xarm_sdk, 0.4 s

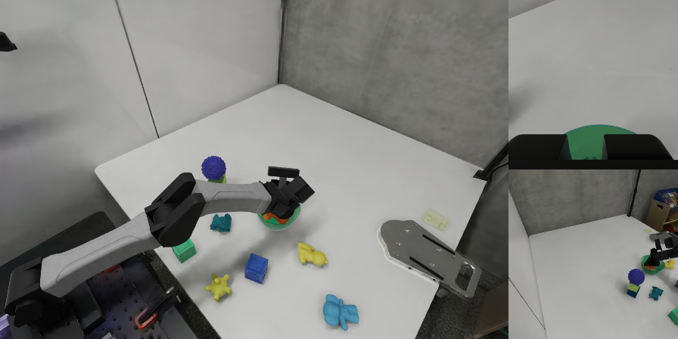R 620 -79 59, 58 62 -53, 69 -72 -10, 4. Camera 168 -418 741, 52 50 -69, 70 -71 1
arm.set_servo_cartesian([619.6, -79.2, 58.5, -169.3, -57.6, 34.7])
arm.set_gripper_position(44)

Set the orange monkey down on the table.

arm.set_servo_cartesian([623.1, -80.4, 92.5, -171.6, -58.5, 36.6])
arm.set_gripper_position(0)
